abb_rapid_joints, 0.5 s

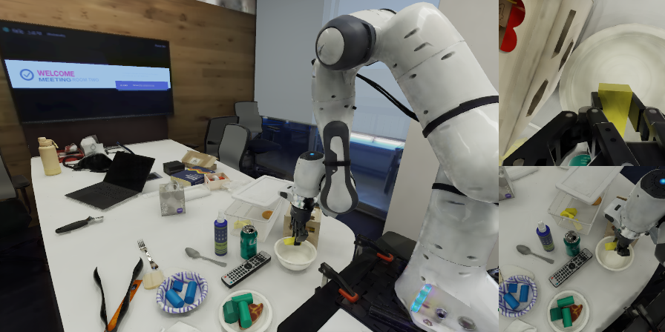R joints 11 37 -23 -148 -42 194 -20, 414 -51 93, 13 -8 -99, -79 59 -15, 31. Camera -35 584 637, 71 -63 -33, -66 -75 2
MoveAbsJ [11.2,37.1,-23.3,-147.8,-42.0,194.1,-19.7], vmax, fine, tool0;
g_MoveTo 30.8;

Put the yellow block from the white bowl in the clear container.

MoveAbsJ [11.6,27.8,-19.3,-149.3,-30.2,183.7,-5.1], vmax, fine, tool0;
g_MoveTo 0.4;
